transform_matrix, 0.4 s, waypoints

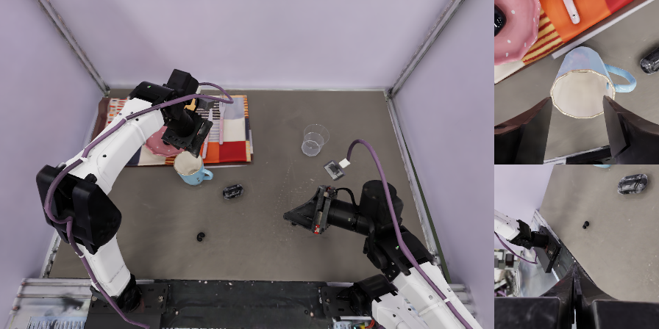R 183 -106 201, 39 86 -32, 40 -47 -79, 0. L 388 168 152, 24 -8 -97, -44 -90 -3, 59. Camera 12 -10 801, 45 1 -89, 1 -100 0
right matrix: 0.829 0.400 0.390 0.183 -0.179 -0.472 0.864 -0.106 0.529 -0.786 -0.320 0.201; gripper: 0.000
left matrix: 0.867 -0.435 0.241 0.388 -0.429 -0.900 -0.083 0.168 0.253 -0.031 -0.967 0.152; gripper: 0.059

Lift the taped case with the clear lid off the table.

right matrix: 0.871 0.153 0.466 0.185 -0.331 -0.518 0.789 -0.094 0.362 -0.842 -0.400 0.171
left matrix: 0.717 -0.668 0.198 0.353 -0.655 -0.743 -0.138 0.126 0.239 -0.031 -0.971 0.144; gripper: 0.058
